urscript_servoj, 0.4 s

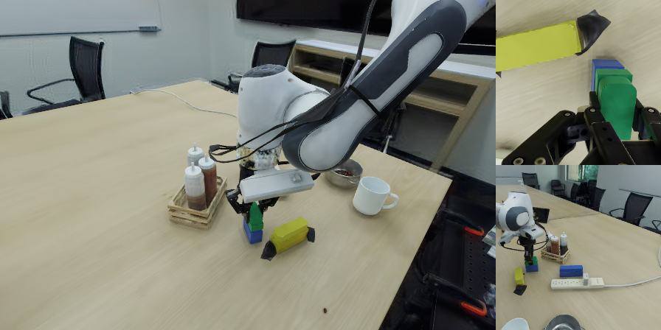R joints 14 41 11 -104 -13 143 65, 585 270 65, -1 0 -100, 56 83 0, 31. Camera 356 613 505, 49 -66 -57, -79 -62 4
servoj([0.2445, 0.7078, 0.1942, -1.8151, -0.2243, 2.5001, 1.1382])
rq_move(166)

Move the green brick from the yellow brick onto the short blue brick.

servoj([0.2525, 0.7379, 0.1817, -1.8079, -0.2334, 2.5283, 1.1458])
rq_move(255)
